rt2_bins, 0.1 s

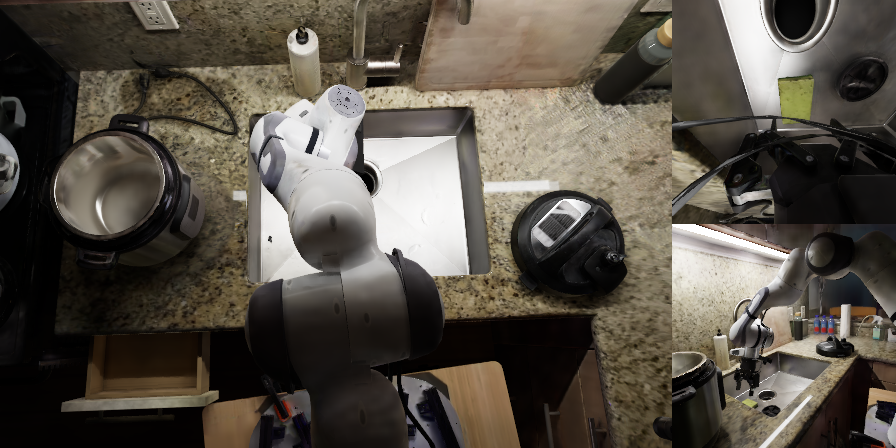R 632 30 -71, 2 31 -95, -99 14 2, 88. Camera 242 4 989, 23 -4 -97, -15 -99 0

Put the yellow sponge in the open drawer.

0 128 128 128 128 128 128 0
